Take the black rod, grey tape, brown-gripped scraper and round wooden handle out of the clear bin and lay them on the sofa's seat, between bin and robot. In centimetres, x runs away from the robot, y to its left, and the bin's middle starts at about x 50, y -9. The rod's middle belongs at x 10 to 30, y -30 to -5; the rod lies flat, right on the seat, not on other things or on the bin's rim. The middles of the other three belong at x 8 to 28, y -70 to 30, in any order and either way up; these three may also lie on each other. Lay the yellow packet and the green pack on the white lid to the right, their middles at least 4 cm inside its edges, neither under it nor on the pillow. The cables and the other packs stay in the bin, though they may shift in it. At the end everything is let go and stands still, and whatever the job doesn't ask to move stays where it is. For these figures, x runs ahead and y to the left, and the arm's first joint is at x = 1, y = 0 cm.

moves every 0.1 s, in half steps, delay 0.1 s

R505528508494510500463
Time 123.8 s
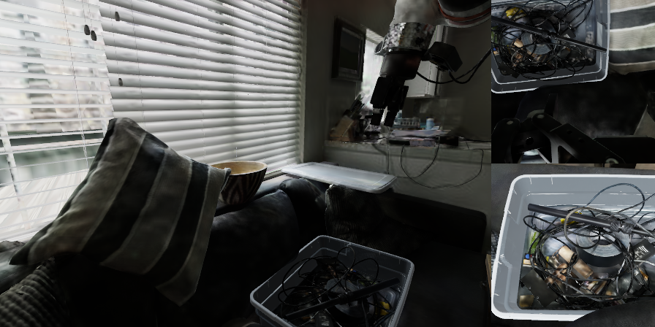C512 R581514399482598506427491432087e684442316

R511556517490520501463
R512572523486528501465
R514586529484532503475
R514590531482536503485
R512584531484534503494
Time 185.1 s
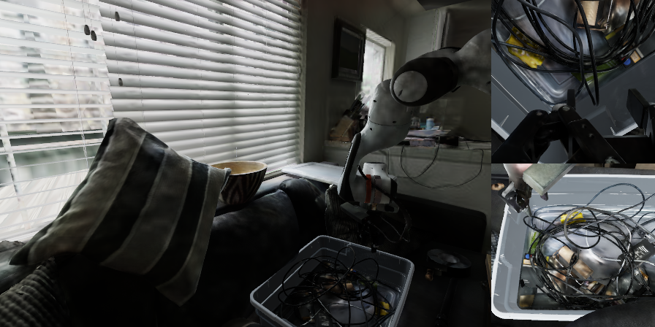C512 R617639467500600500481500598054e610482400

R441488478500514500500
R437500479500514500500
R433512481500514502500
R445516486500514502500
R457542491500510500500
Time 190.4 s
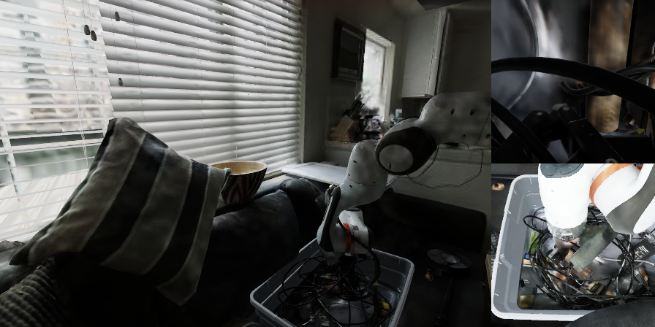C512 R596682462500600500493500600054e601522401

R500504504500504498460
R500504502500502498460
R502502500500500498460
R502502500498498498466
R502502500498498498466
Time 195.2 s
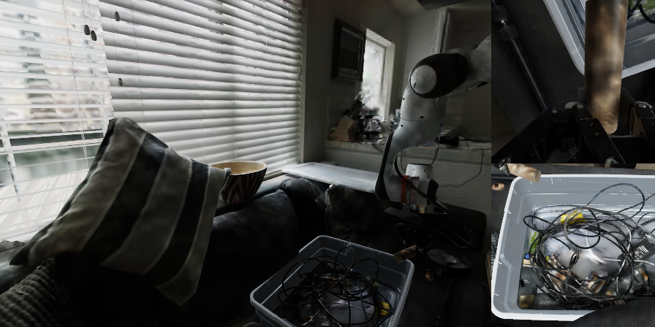C512 R660640460502600497459503591033e633479411

R565462493506482504490
R573462493506480502490
R557464494506482502490
R558464496506482502490
R562466498506482502490
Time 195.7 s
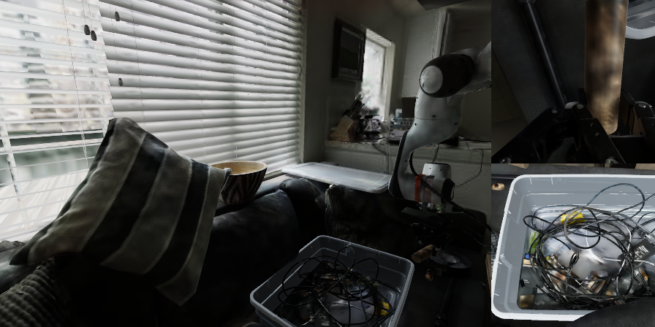C512 R674640459502600497453503588033e643478413

R572466501506480504490
R556466502506484504490
R562468506508484505490
R566468507508482505490
R574470507506480504490
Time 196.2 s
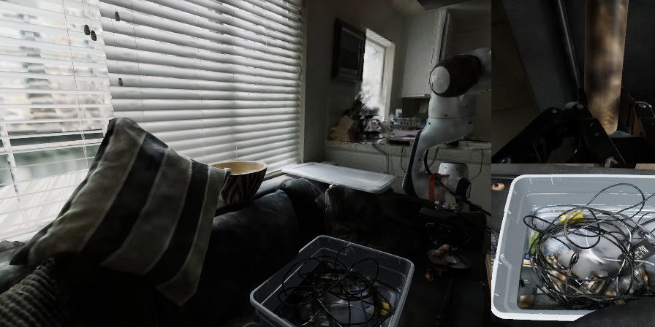C512 R689639458502600497447504585033e652478414

R554472508506484504490
R556484508506484504490
R558496506504482504490
R554504506504482504490
R552526504504482504490
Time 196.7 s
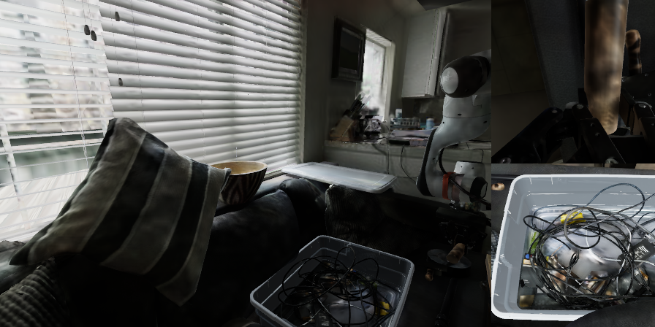C512 R703639457502600498441503581033e661479415

R550546502504482506490
R538546505504484504490
R530560504506486504490
R524570508506486502490
R517576509508488501490
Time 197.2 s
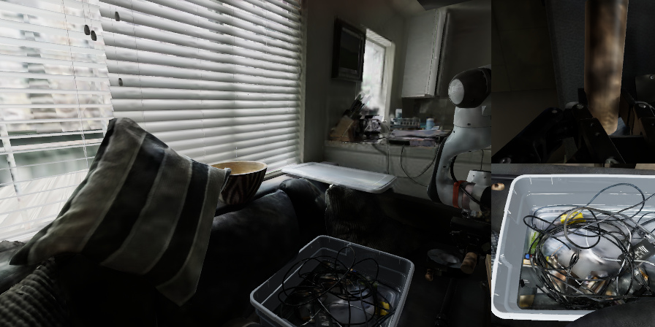C512 R712650454499600496436502576033e670489417

R517584509508488499490
R517588509508488499490
R517582511508488499490
R515562517508490499490
R515550521508492497490
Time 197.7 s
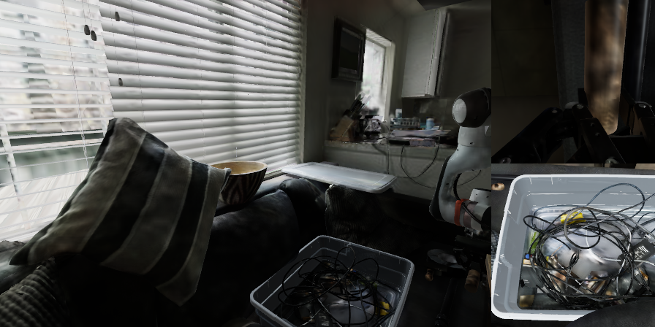C512 R714666451499600496433502574033e677501419

R512538525510492497490
R508530527510492497490
R506524525510492499490
R506514525508494499490
R506508525508494499490
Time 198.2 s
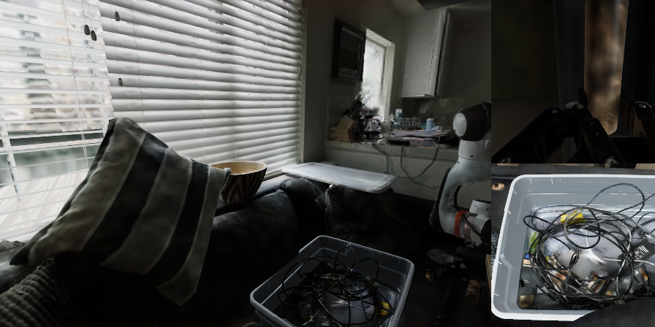C512 R715675451499600496432502573033e679511420

R506504525508494499490
R504502524508496499490
R504502522508496499490
R504504522508496499490
R502500522508496499490
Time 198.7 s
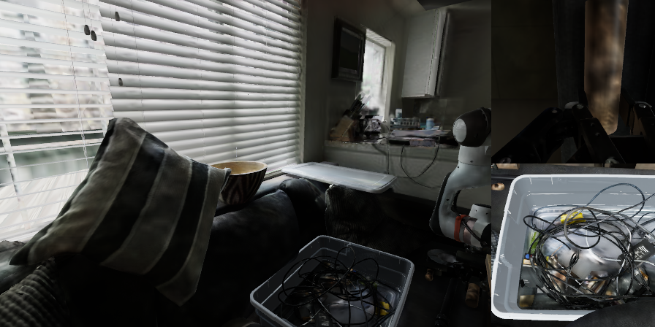C512 R716679451499600496431502573033e680515420

R502494524508496499490
R502492524508496499490
R502492522508496499490
R502492522508496499490
R502492522508496499514
R503492518508496499514
R501492512506498498514
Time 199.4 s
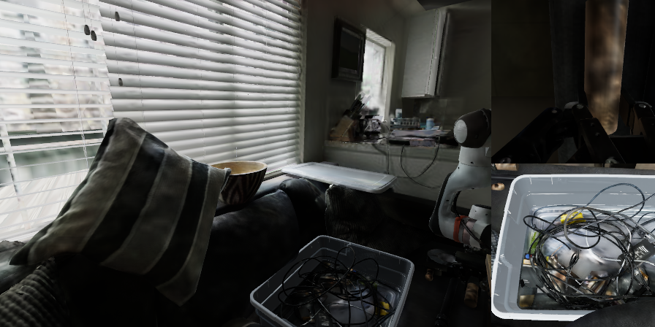C512 R716680453500600498431501572036e680516419

R502494506502498500509
R498494500
R498494498
R496494498
R496494498
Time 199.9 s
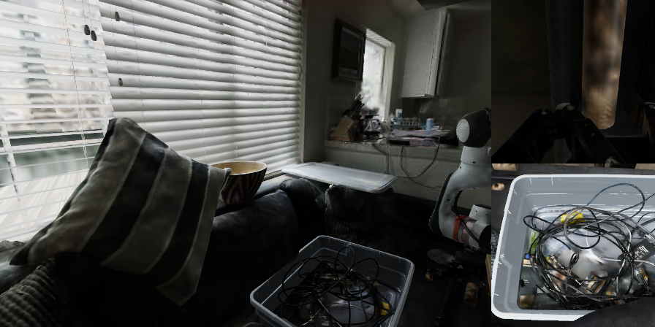C512 R716679454500600500430500571048e682516419

R496494498
R496494498
R496494496
R496496496
R496496496
R496496496
R498496494
R498496494
R500498494
R500498496
hold
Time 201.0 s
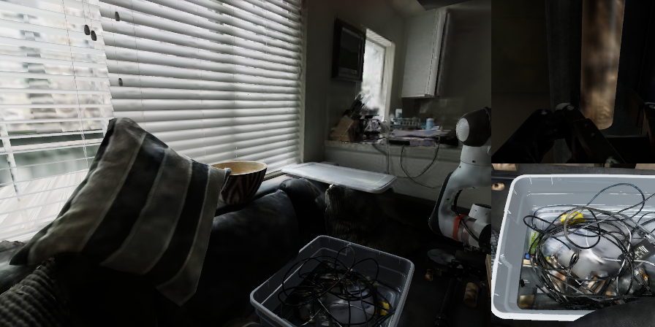C512 R716679454500600500430500571048e681515419

hold
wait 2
R500456502
R500410502500504500500
R491370507498514498539
R481344513498526498539
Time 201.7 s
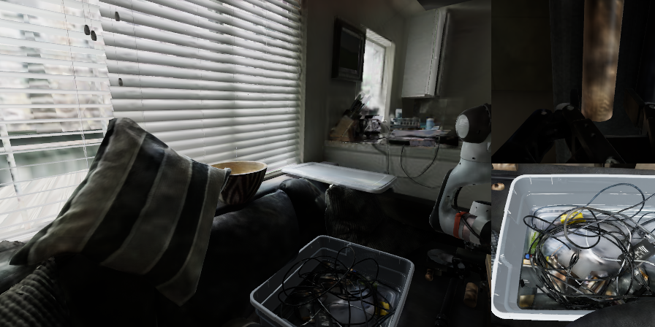C512 R717674454501600499430501571048e679510419

R465338513496536498537
R453340513494544496528
R435362505492548495519
R424384498492548493510
R412420492494546494500
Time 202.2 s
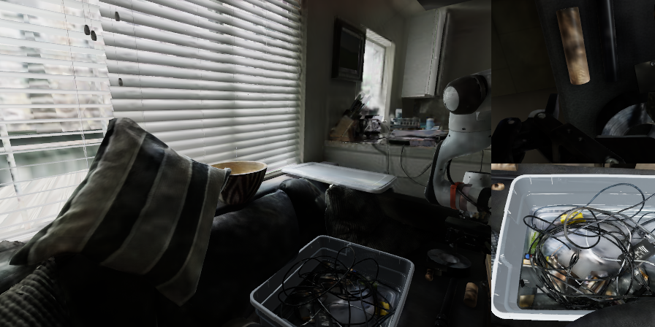C512 R711647458502600496447505585086e665489418

R407450485496542494500
R417472484496536496500
R419486484498534496500
R419492486498534496500
R415494490498534496500
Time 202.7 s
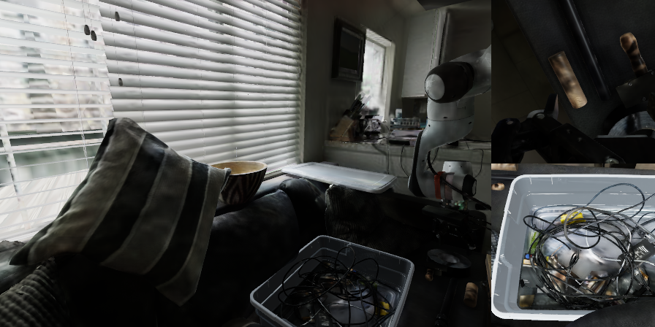C512 R693638456505599490471511595086e646480414

R438496496500524498500
R434496497500524498500
R430496497500526498500
R418496496500530498500
R436494499500524498500
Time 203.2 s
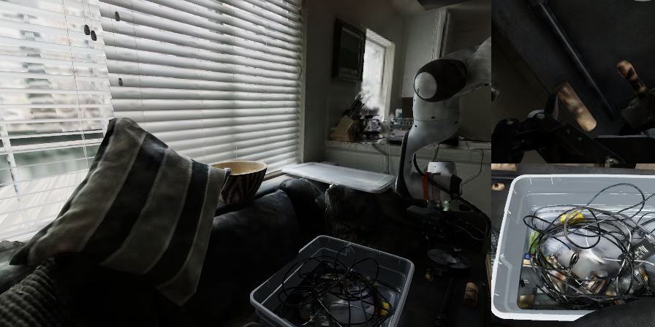C512 R680638453505599487485513598086e637479412

R430494499500524498500
R426496499500526498500
R414496496500530498500
R434496501500522498500
R430496499500524498500
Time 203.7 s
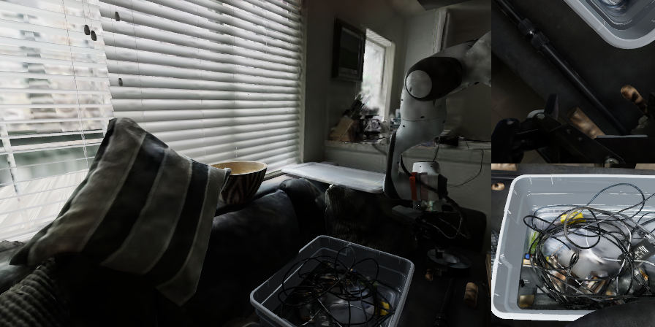C512 R666638451505599485500516599086e627478408

R426496499500526498500
R416496498500530498500
R434498501500522498500
R430498501500524498500
R424498500500526498500
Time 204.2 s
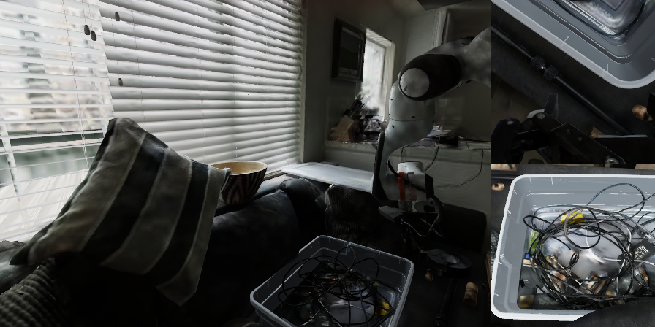C512 R651637448505598481515518597086e618478403

R414498500500530498500
R431498505502522498500
R425500507502524498500
R419504506500526500500
R413506506500528500500
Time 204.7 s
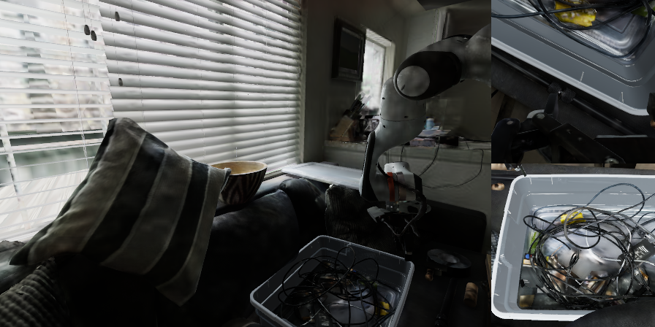C512 R639637446505598479529518594086e612477399

R411522506500528500500
R412540504500528500500
R434568499502522500500
R456596499502514500500
R480596505502508498500
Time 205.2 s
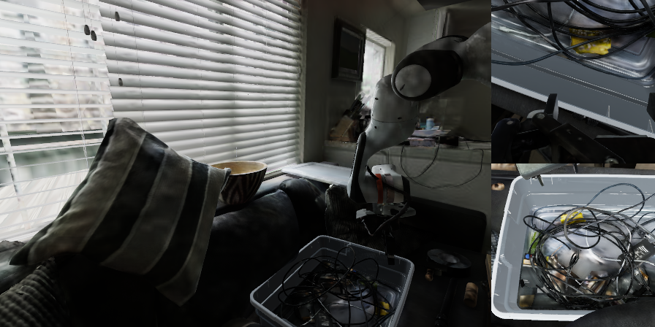C512 R625639442502597477543520588086e607479395

R495608510504506498500
R499608514506504498500
R499606516508504501500
R497586520508502503500
R496576522508500503500
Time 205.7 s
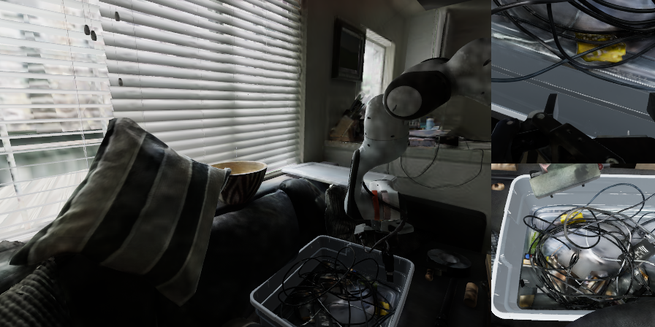C512 R624654437504597474546521586086e604490399

R494568524508498503500
R492564524508498505500
R492562522508498505500e514550527
R495558520508498505500
R497554520508498505500
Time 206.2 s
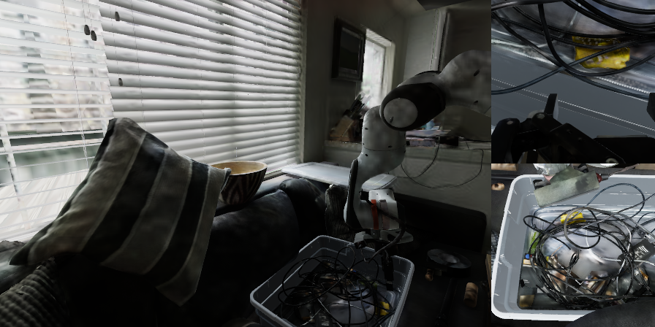C512 R624661436504597474546521586086e604496401

R497550520508498505500
R494548522508498503500
R495548520508498503500
R493544520508498503500
R495538520508500505500
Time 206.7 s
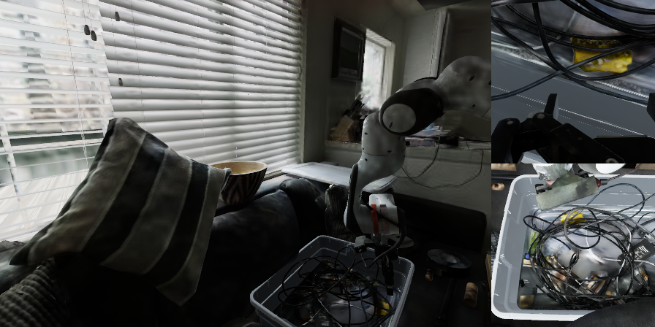C512 R624664436504597474546521586086e605499402

R494534522508500505500
R494530522508500505500
R494528524508498505500
R494528522508498505500
R497526518506498502500
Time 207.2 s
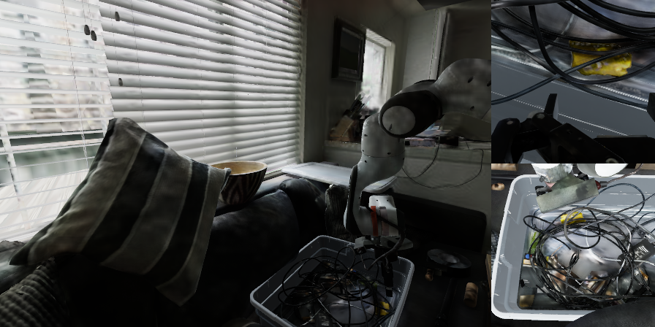C512 R624665437503597475546521586086e605500403

R499520512
R500512506
R498504504
hold
R498494500
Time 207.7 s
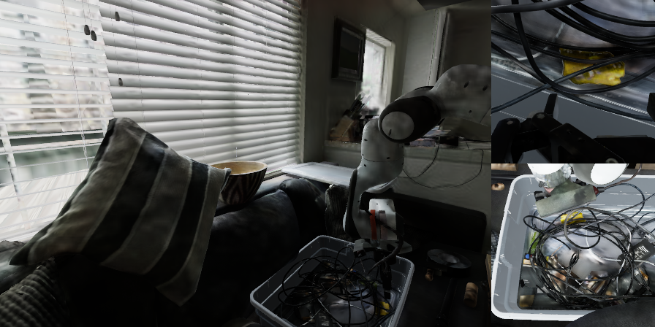C512 R624669439502597477545519587086e606504404

R500494498
R500494496
R500494496
R500494496
R500494496
R500494496
R500494496
R498512494502502502500
R499530492504504504500
R497548490506506504500
R499562490506506506500
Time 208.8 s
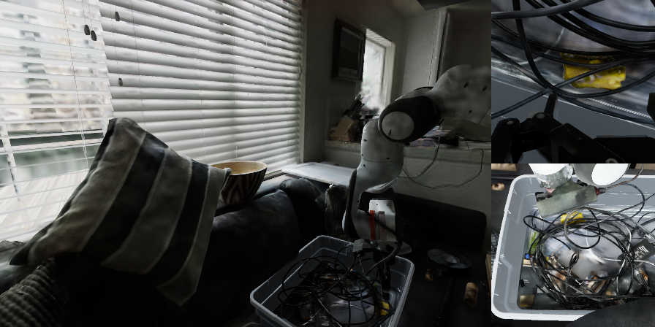C512 R623670438501598479546518587086e606504405

R502566496506504506500
R502566504504504504500
R501560510
R499554512
R497544512
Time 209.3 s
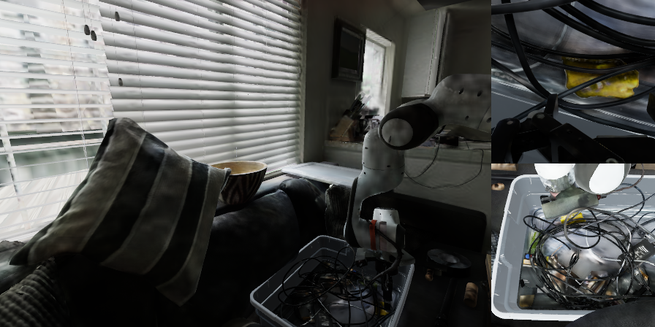C512 R623678436499598480548518586086e608510407

R495536508
R496532506506500502500
R494528502506500500500
R494526498508500501500
R496526500512500497500
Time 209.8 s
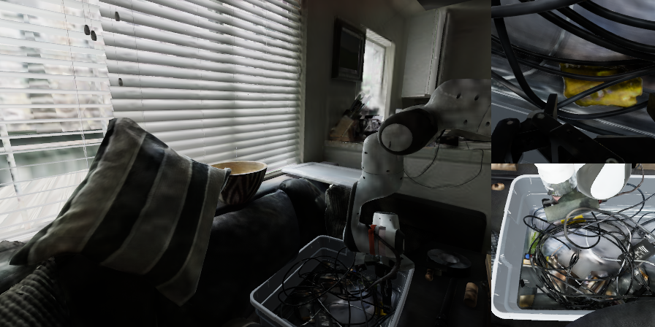C512 R623681436500598482548516586086e608513407

R498528500514500495500
R500528502519498491500
R502530502519498491500
R502526502515498493500
R502524504508500497500
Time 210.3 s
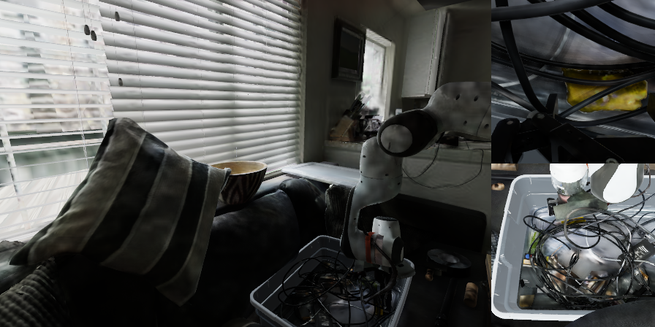C512 R622683435505600492547504588086e607515406

R503520510
R503518514
R501516514
R501516512
R501516508
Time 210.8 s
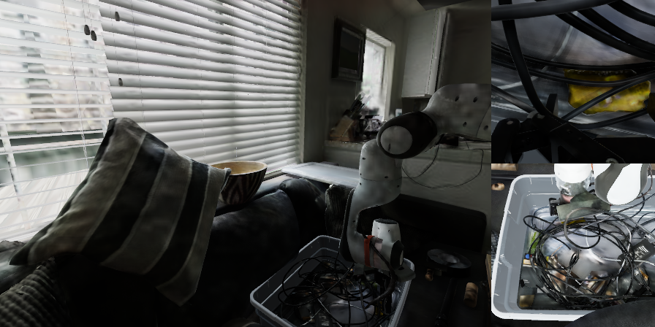C512 R622684435506600495547502588086e607517406

R502514504
R500510502
R498504498
R498504496
R500502494
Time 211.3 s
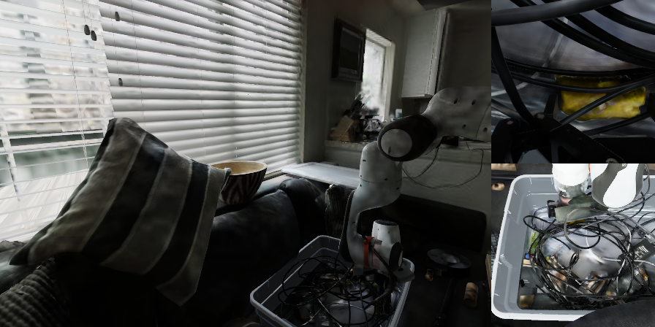C512 R622685436506600496548501588087e608519407

R500502494
R500502494
R500502494
R500502494
R500502494
R500502494
R500502494
R500496494
R500492494
R500492494498500500495
R500492494498500500495
R500492494498500500491
R499494490498500502495
R499492490498500502460
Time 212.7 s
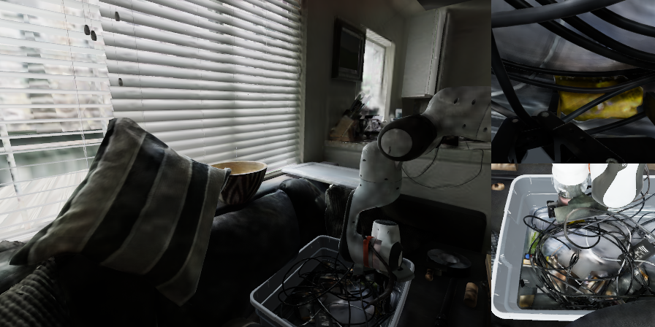C512 R622685437506600497548500588077e608518407

R499494486496500502460
R499494488496500502460
R501496488496500500460
R501496488496500500460
R501496488496500500460
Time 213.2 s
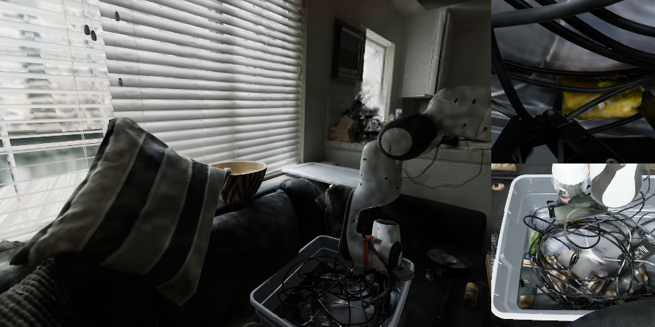C512 R622685437506600497548500588074e608518407

R501496488
R501496488
R501496488
R501496488
R501496488
R501496488
R501496488
R501496488
R501496488
R501496488
R501496488
R501486488
R501478488
R503474486487500489490
R505468486479500480490
R507464484470500468490
R509462483467500459490
R513462485467500454490
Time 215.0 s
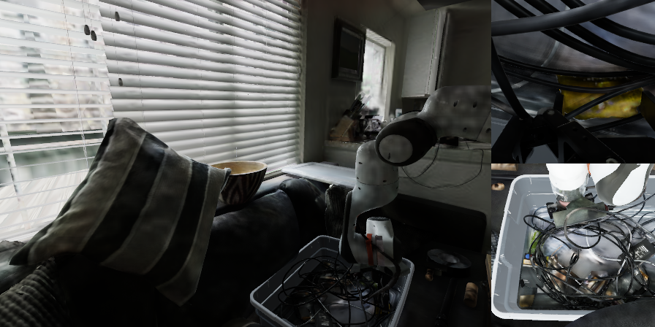C512 R622684435511598486547507588074e601518401

R514462495469500452490
R518462507471500454490
R519460513471500454490
R515450519477500462490
R515440521482502467490
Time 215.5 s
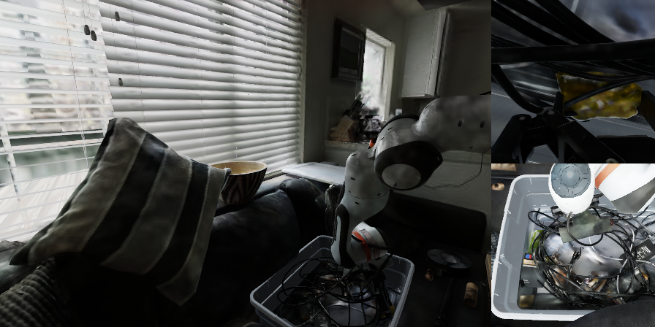C512 R624680430536586463549516586074e591524389

R511426521494500477490e494466498
R506414523501500486490e490438495
R499400518505502492490
R495386514506504496490
R493396512506504496490
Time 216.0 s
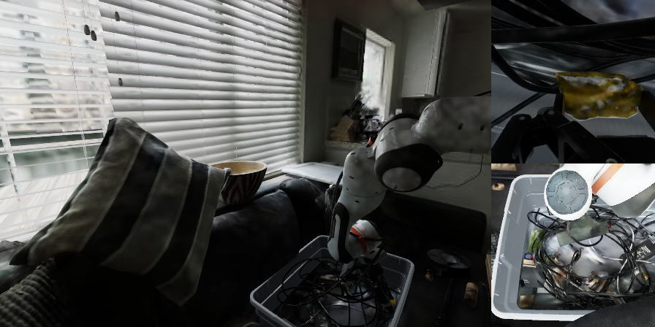C512 R626675432541583461549516586074e591524389

R494414506504502496490
R496434502
R500448502502498494490
R502454504502498494490
R502456506502498494490
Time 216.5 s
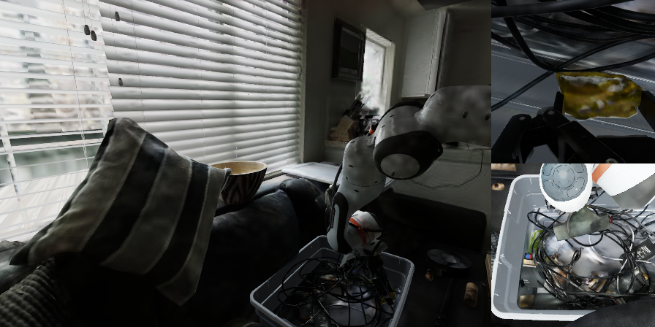C512 R625668432540583461551515585074e590517388

R498460506
R496468504
R496480502
R500492498
hold
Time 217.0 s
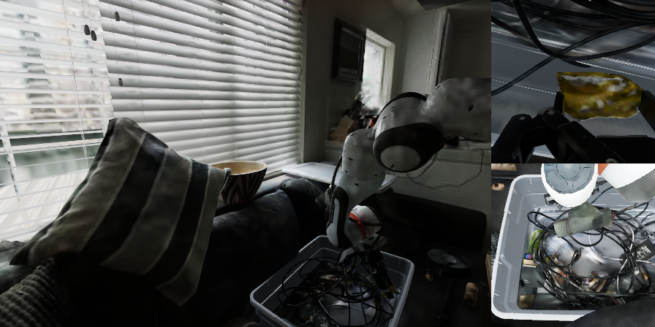C512 R625662433542583463550513585074e589512387

R504506500
R502508500
R500508502
R500508502
R500508502
R500508502
R500508502
R498508504
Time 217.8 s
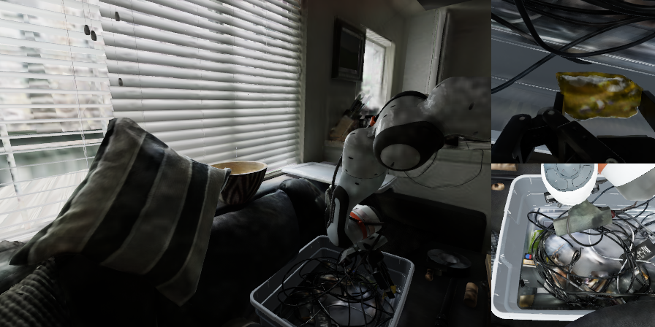C512 R626662432542583462551513585074e589512387

R498506504
R496504504
R498502502
hold
hold
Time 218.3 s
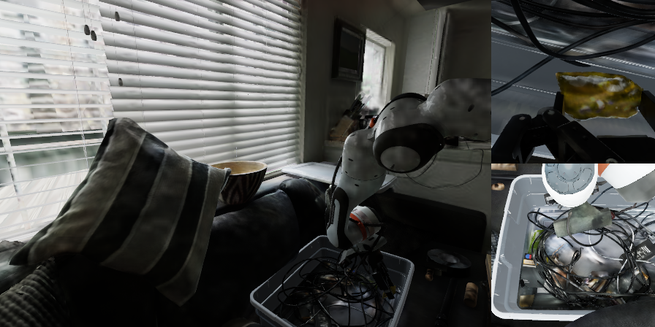C512 R626663433542583463550513585074e589512387

hold
R499464516511502513490
R500430532522506524490
R499396544533508537490
R501366542537508545490
R501350536539508549490
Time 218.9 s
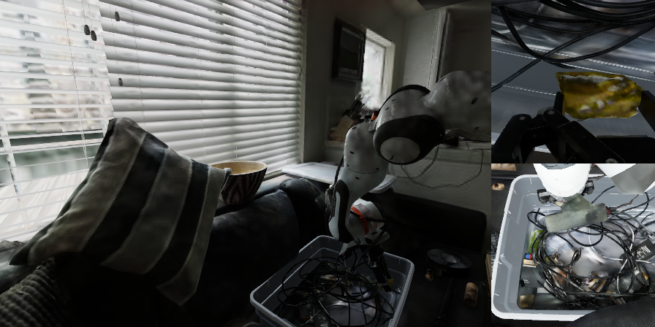C512 R625658439535589471551508585074e590506387

R502344528539508549490
R502344526535508545490
R502348526533508541490
R504350534530506534490
R507354543526506530490
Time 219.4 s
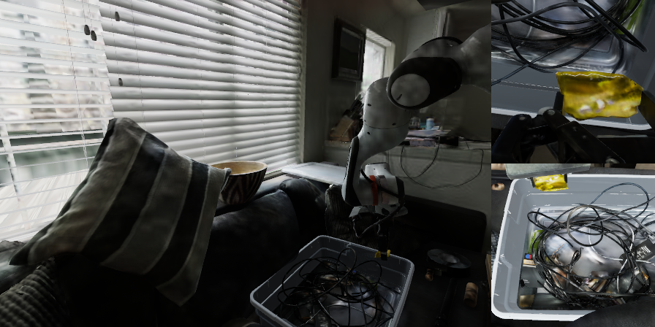C512 R626632453508599492556502583074e602478389

R510356553520506524490
R516358561517506519490
R519360566513506515490
R519364566507506513490
R517368569505508510490
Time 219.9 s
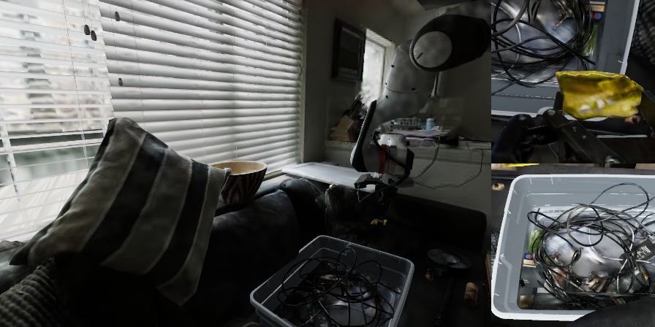C512 R629610467497600503560499580074e613462387

R511370575503508510490
R508378583503508508490e545462487
R506386587503508508490
R506410585503508508490
R508430581501508508490
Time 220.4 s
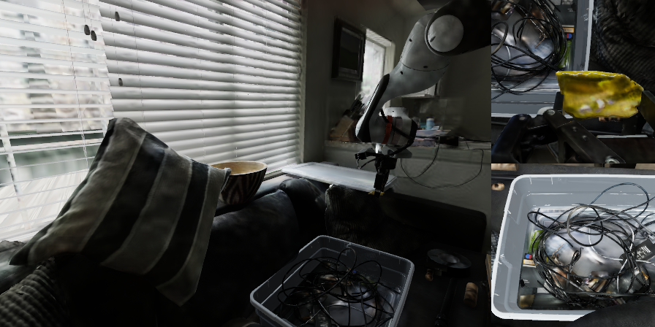C512 R633587485493599507563499577074e621456385

R510448577502506506490
R510464579502506504490
R510478587502506502490
R509490593500506502490
R507502599500506502490
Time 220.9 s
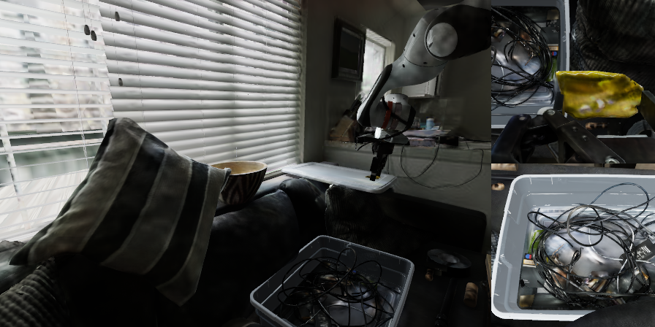C512 R636576500489599510567501574074e625457390

R505510603500506502490
R504514607502506504490
R496516586502504504490
R494516588502504506490
R493514592504504506490
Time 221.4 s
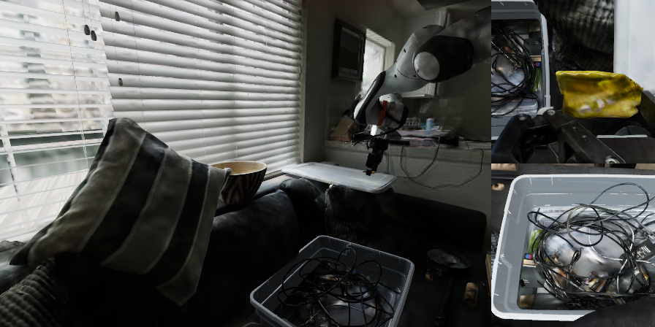C512 R640575516489599510569500572074e627467400

R492510604503506508490
R492508586504504506490
R493514590504504506490
R493518596503504508490
R491520600503504508490
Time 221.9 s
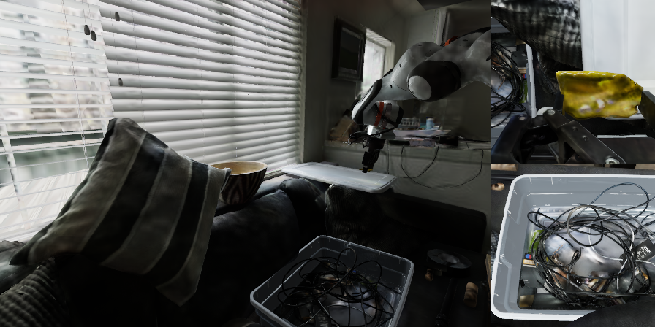C512 R642576530488599512571500571074e631477409

R493538598503504508490
R493550592504504506490
R489550573504502506490
R484554561
R478548549
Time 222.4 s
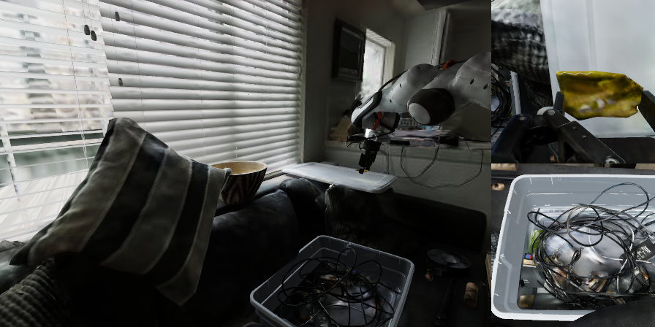C512 R645581542487598512573501569074e638492418

R477542542504500506490
R477534536504500506490
R478526532504500506490
R478522526504500506490
R476520520504500506490
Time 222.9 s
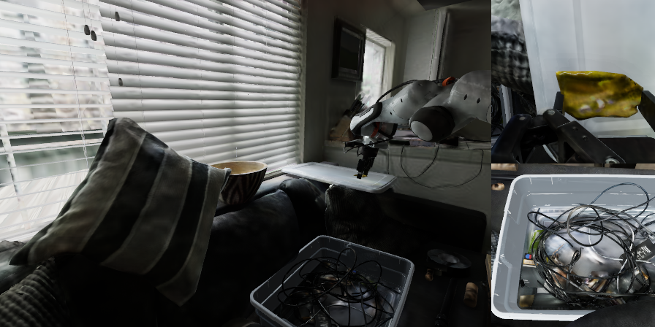C512 R646589547487598512573501569074e643503421

R477520516504500506490
R475520514504500506490
R477518514504500506490
R477512514504500506490
R479506513504500506490
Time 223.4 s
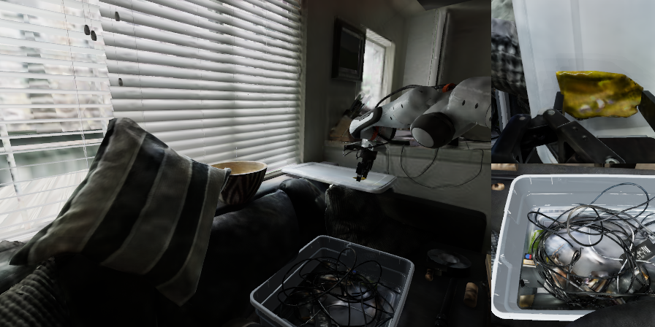C512 R645592548488598512573501569074e645507422

R479502513503500508490
R479500511503500508490
R479500511503500508514
R477500510503500508513
R481500509502500506513
